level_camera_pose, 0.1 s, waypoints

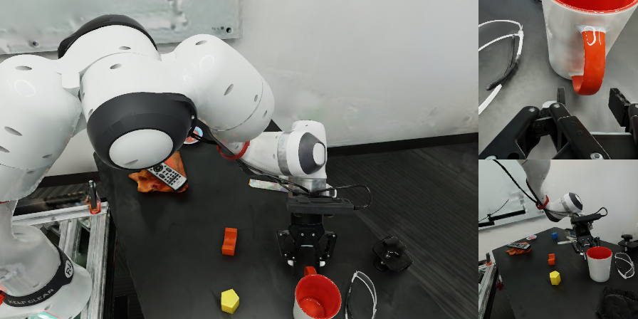R 153 746 329, -3 64 -77, -100 -3 1, 49. Camera 784, 0 74 67, 100 0 0
R538687332497564423400497501049

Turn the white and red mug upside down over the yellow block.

R539690328501564423400500498050
